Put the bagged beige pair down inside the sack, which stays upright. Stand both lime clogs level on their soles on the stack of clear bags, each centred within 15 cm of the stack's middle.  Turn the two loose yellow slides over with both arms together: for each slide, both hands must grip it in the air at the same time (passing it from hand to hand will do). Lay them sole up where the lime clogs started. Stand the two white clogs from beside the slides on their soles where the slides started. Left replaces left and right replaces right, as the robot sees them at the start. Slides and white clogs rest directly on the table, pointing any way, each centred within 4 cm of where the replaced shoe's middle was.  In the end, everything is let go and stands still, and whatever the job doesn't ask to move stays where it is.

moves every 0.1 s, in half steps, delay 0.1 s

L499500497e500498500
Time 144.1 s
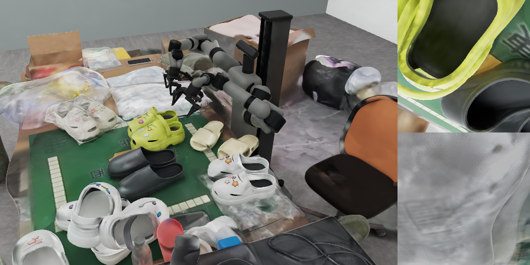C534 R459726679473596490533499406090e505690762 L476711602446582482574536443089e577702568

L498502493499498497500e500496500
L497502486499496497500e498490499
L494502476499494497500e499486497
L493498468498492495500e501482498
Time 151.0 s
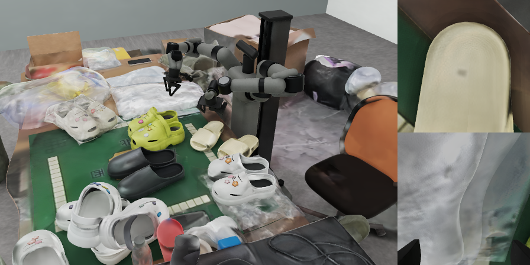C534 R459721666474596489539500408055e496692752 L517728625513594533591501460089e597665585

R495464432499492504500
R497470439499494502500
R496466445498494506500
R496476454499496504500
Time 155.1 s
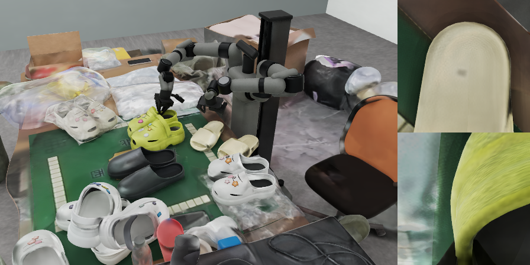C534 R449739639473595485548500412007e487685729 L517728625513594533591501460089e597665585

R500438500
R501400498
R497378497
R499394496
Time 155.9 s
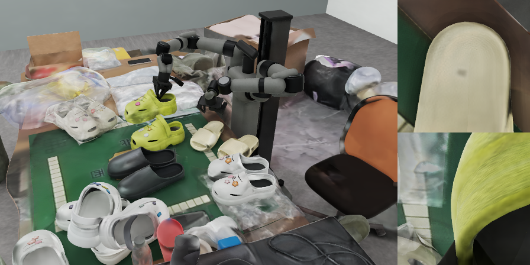C534 R448715639472595486547501412007e491673726 L517728625513594533591501460089e597665585

R505496498
R503496499
R503496499
R503496499
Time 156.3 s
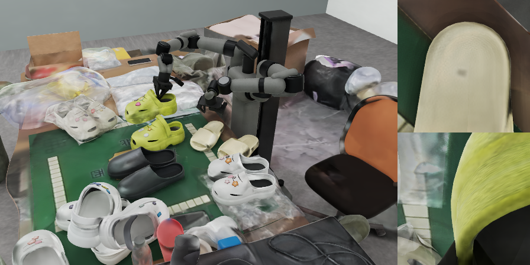C534 R449716639472595486548501412007e491673726 L517728625513594533591501460089e597665585

R501496498
R500496500
hold
hold
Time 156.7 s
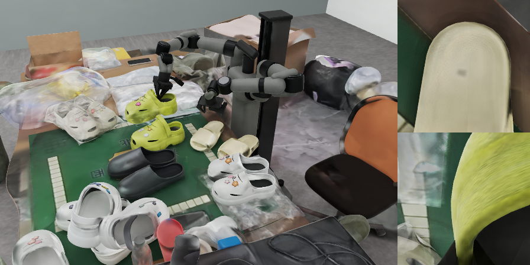C534 R449715639472595485548500412007e492672727 L517728625513594533591501460089e597665585

hold
R496498528500502500495
R491496559500504500495
R490498552
R491498554499506502495
R495500560499504502495e530486541
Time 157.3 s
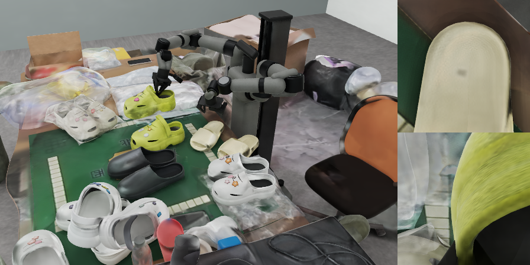C534 R448714647472595485546499411007e495671733 L517728625513594533591501460089e597665585

R488500581501508503495e537486550
R483498558501508503495
R486500557501506503495
R493502559500504500495
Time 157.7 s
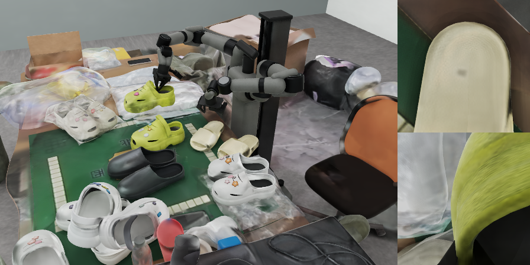C534 R446714658471595485544499410007e500670741 L517728625513594533591501460089e597665585

R486500580501508503495
R485502558501508503495
R486504557
R491506560500502500495
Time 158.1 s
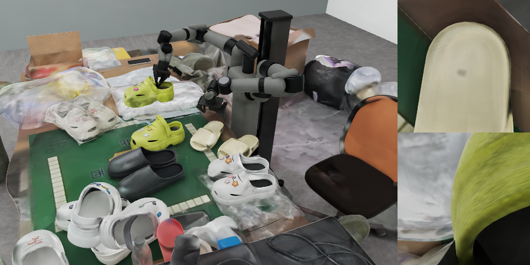C534 R445714670470594486541499409007e505669747 L517728625513594533591501460089e597665585

R484506579
R485504558502506501495
R489506553
R488508562501504498495
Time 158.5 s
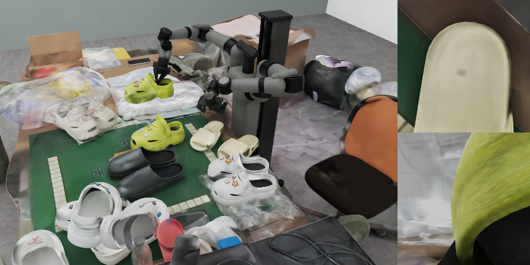C534 R443714680470594486541499409007e509670751 L517728625513594533591501460089e597665585

R481510582503506499495
R485508558502506501495
R487510553503504499495
R486512563
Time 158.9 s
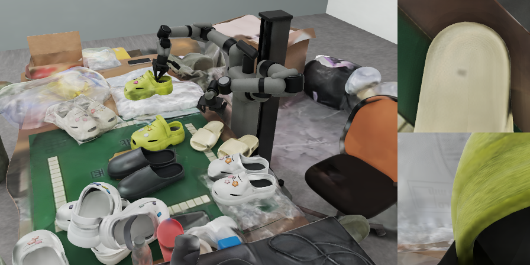C534 R441715692471595487540500408007e512670755 L517728625513594533591501460089e597665585

R480514578
R484514560501506498495
R488516555501504496495
R486516563501500496495
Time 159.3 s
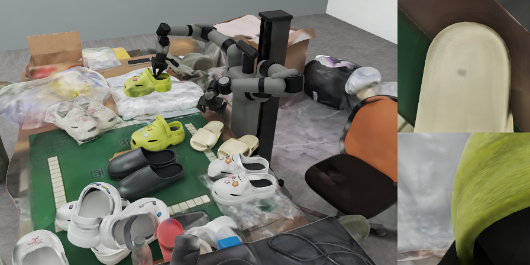C534 R439717703472595487540499408007e513672757 L517728625513594533591501460089e597665585

R480518580503502497495
R487518559503504497495
R492522552502502494495
R486520561
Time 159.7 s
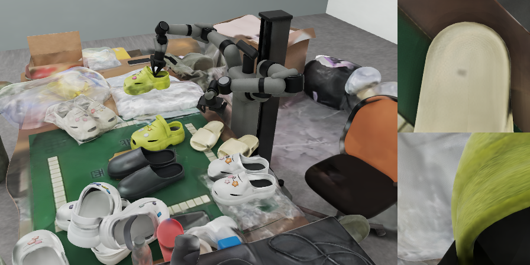C534 R435719715473595487541499409007e513674760 L517728625513594533591501460089e597665585

R484520567503504497495
R492532557506504496495
R497540537
R497542525
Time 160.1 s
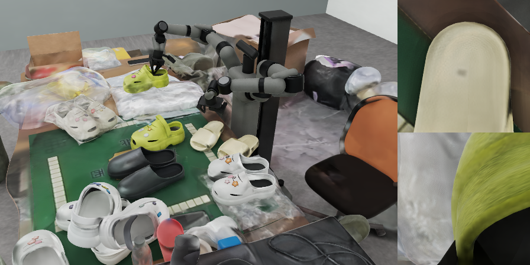C534 R433722724474596488540499408007e512677761 L517728625513594533591501460089e597665585

R498544516
R495526507500502500535
R495512507502502501535
R496506505502502501527
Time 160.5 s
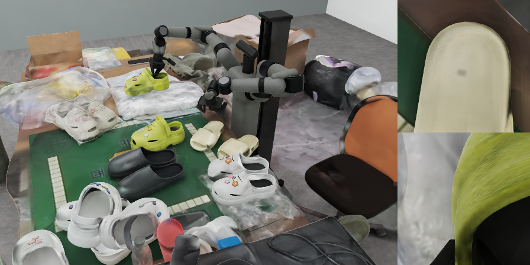C534 R433727725475596488539499408033e513678763 L517728625513594533591501460089e597665585

R496506505502502501508
R499506504
R499508502
R497504503
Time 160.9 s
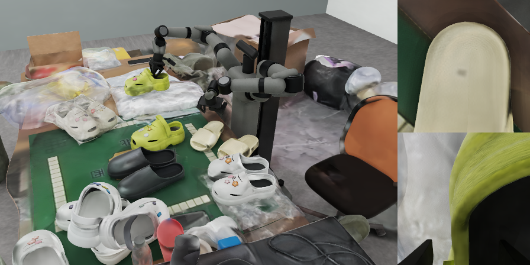C534 R433726725474596488539499408040e513678763 L517728625513594533591501460089e597665585

R506472506
R516442510
R527408497498498499516
R530390483497496501516
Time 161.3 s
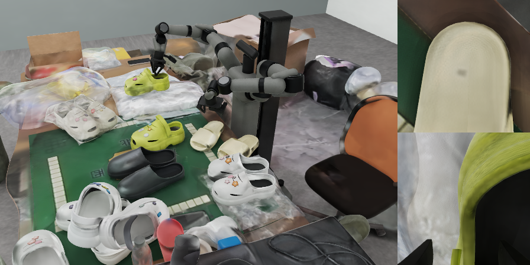C534 R436719728475596490537500407046e515674761 L517728625513594533591501460089e597665585

R527412450499490504509
R521422425501488509500e524442458
R521446412499486508500e516456463
R509472441498492506500
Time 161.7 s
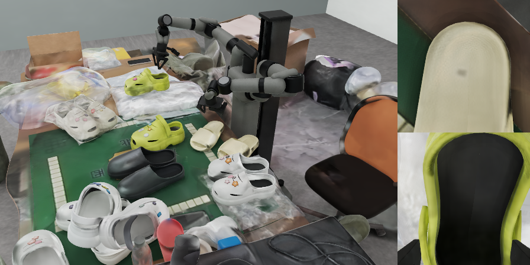C534 R441708717475596488543500410054e519665755 L517728625513594533591501460089e597665585

R508486448499494504500
R512494438499494502500
R516490421497490501500
R509486441497494501500
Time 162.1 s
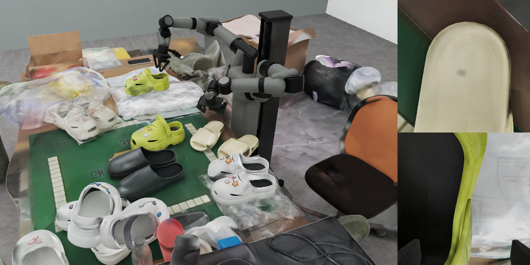C534 R444708706476596486547499412054e520661751 L517728625513594533591501460089e597665585

R509488446499494502500
R514494439499494502500
R518494421499492502500
R512490445499494502500
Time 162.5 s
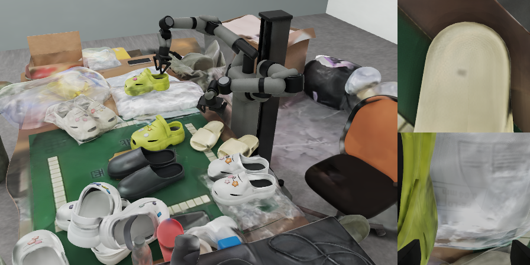C534 R446706695475596484550499413054e519658746 L517728625513594533591501460089e597665585

R512492443499494502500
R516496433499494502500
R520496422500492500500
R514494443500494500500
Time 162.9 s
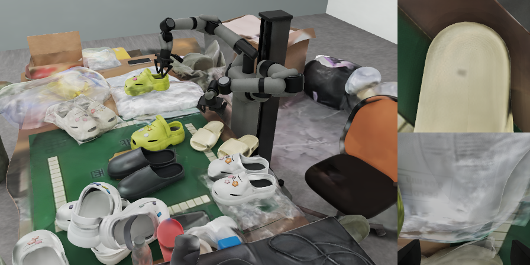C534 R449705682475595483554499416054e518656742 L517728625513594533591501460089e597665585

R513498447500496500500
R513500441499498502500
R519498424499494502500
R516498444
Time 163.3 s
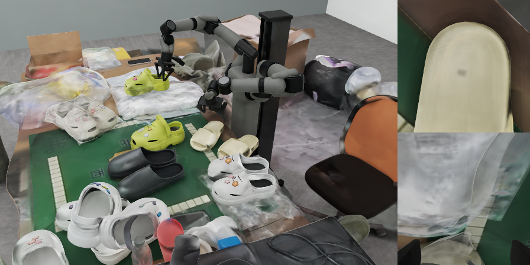C534 R451705671475595482555499417054e517654736 L517728625513594533591501460089e597665585

R515502446
R517506440
R524504422500496500500
R518500445
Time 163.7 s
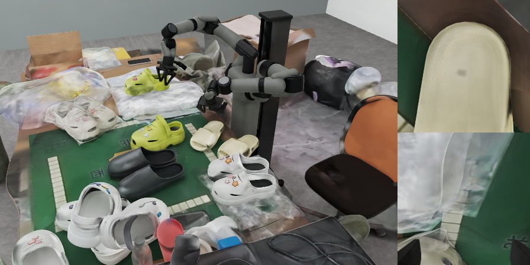C534 R455706659475595481557499418054e516652731 L517728625513594533591501460089e597665585

R516504450
R517506440
R521506425502498501500
R518506445
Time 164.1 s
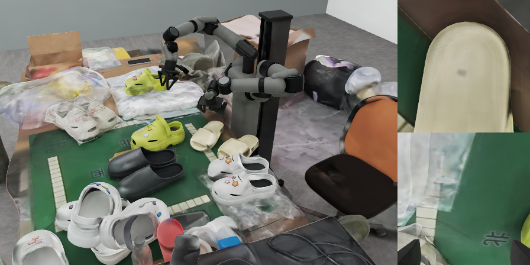C534 R458707648475595481558499419054e514651725 L517728625513594533591501460089e597665585

R516506450e485502476
R517506440e483504470
R523510425
R520512445
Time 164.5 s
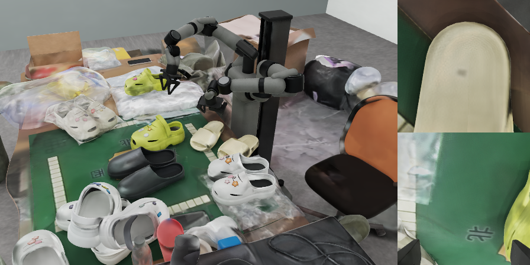C534 R461708637475595482558500418054e512650718 L517728625513594533591501460089e597665585

R517506449
R514504450
R516506444
R520508452
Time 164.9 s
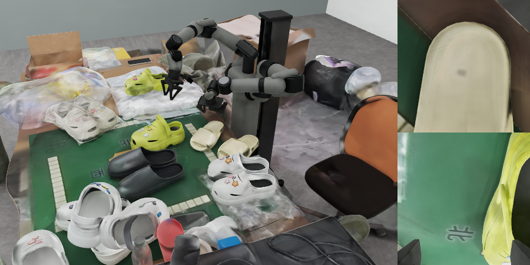C534 R464709628475595482558500419054e510650712 L517728625513594533591501460089e597665585

R510504465
R508504473
R508502477e489508490
R509504480e488508491
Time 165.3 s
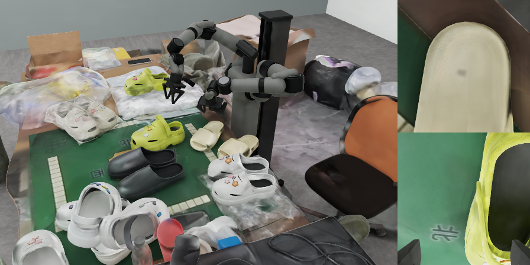C534 R465710622474595482558501419054e509651707 L517728625513594533591501460089e597665585

R508504484499498497500
R508506484
R508504484
R508504484
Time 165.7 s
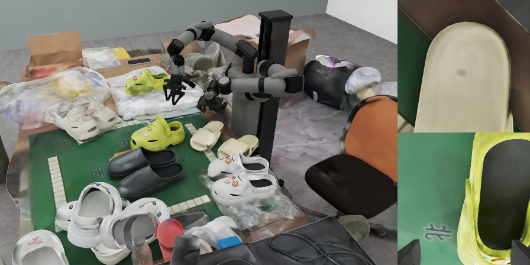C534 R466710620475595482559500419054e508652706 L517728625513594533591501460089e597665585

R505502487
R503500491
R502500494
hold
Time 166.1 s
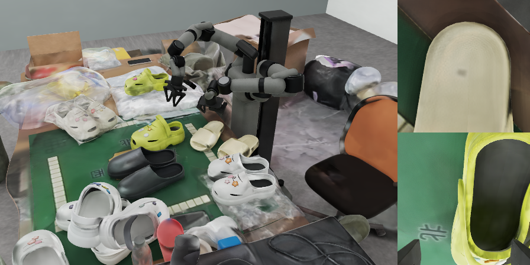C534 R466711618475595482559500419054e508652705 L517728625513594533591501460089e597665585

hold
hold
hold
hold
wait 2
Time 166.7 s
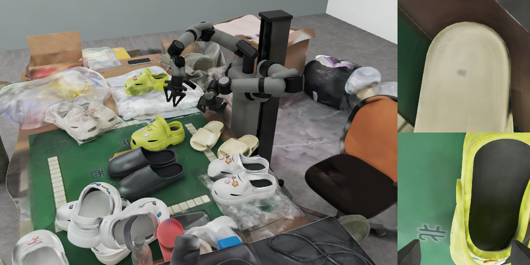C534 R466711618475595482559500419054e507653704 L517728625513594533591501460089e597665585

hold
R494522494
R490544488500502500500
R484566486
R482572485502502501500
R490552492
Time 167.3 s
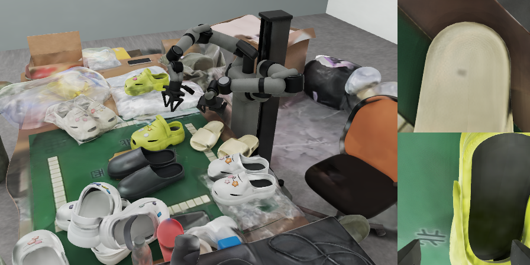C534 R462720615474595482556499417054e504655702 L517728625513594533591501460089e597665585

R494542494
R488544491
R487556489
R488562491e469534493
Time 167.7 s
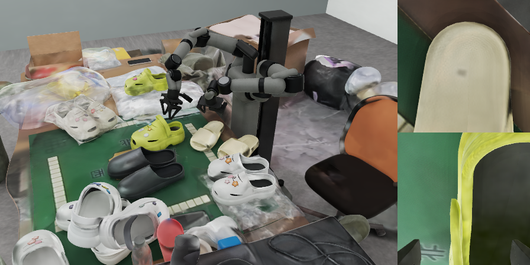C534 R461729613475595482557499418054e500660700 L517728625513594533591501460089e597665585

R490554492e472532496
R489546496
R498526495500498500460
R499510497502498501460
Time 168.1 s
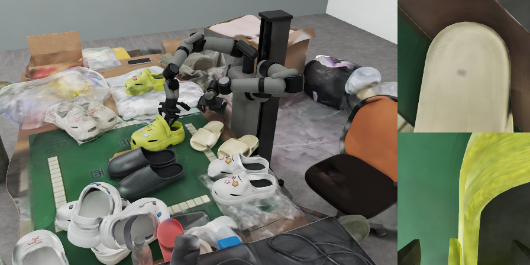C534 R459737612475595482556499417041e496664699 L517728625513594533591501460089e597665585

R500502500499498502460
R501502503501498503480
R497500503501500503494
R497500501499500502495
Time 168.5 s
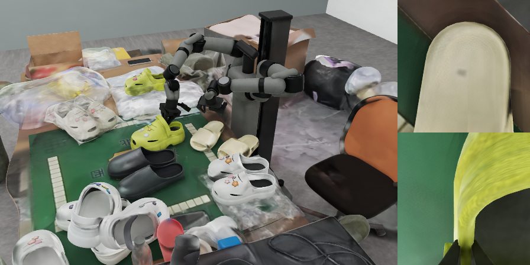C534 R459738611475595482556499417005e496665699 L517728625513594533591501460089e597665585

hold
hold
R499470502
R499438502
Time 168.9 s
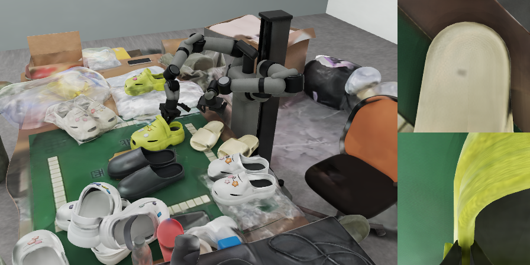C534 R459737611474595482557500418005e497663698 L517728625513594533591501460089e597665585

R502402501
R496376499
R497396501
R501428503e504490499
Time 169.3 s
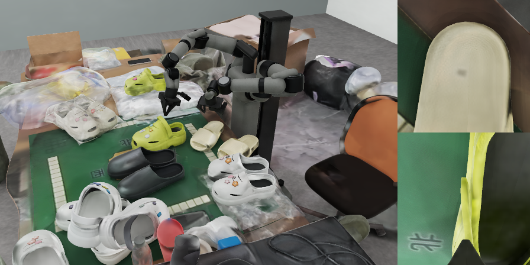C534 R459717611473594481557499418000e500659698 L517728625513594533591501460089e597665585

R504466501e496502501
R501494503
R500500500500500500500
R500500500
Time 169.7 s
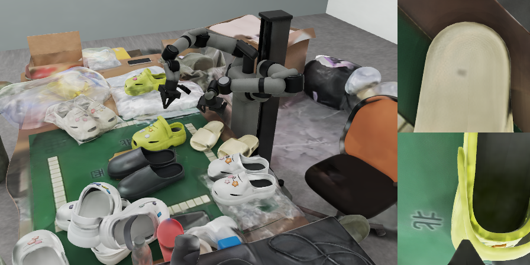C534 R459712610473594481557500418000e501658699 L517728625513594533591501460089e597665585

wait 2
R513506505501500498540
R526514510501502498540
R528520512500502500540
R528518506498500499527
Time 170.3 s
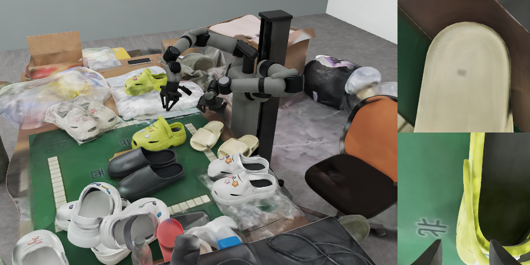C534 R462716612473595483556501417042e501658700 L517728625513594533591501460089e597665585

R516530504498502499514
R506542500498502499505
R496552494
R486556491
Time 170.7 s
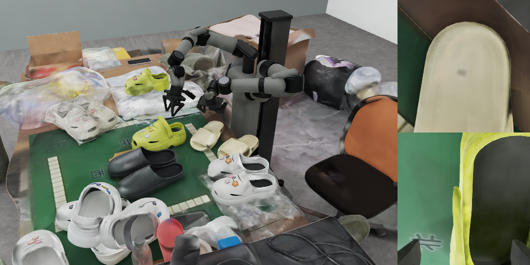C534 R464722612472594482555500417055e501658702 L517728625513594533591501460089e597665585

R489540494
R497534490e481524495
R493530489e481522495
R493536491
